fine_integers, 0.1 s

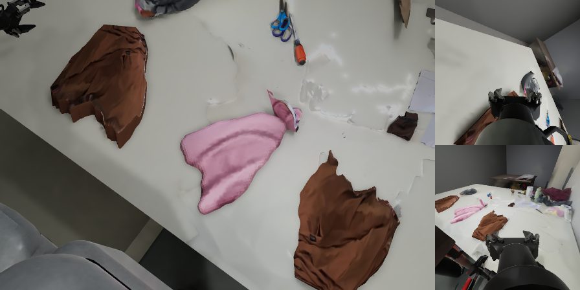R 297 -578 266, 70 39 -60, 48 -87 0, 89. L 467 828 204, 79 13 -60, 61 -35 71, 88. Camera 148 -59 985, 32 21 -92, 56 -83 0
29675,-57791,26591,-25387,-6568,-12792,8940,46728,82786,20359,20144,14843,11083,8823

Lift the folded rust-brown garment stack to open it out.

29675,-57791,26591,-25387,-6568,-12792,8940,46833,82419,20091,20217,14760,10983,8937
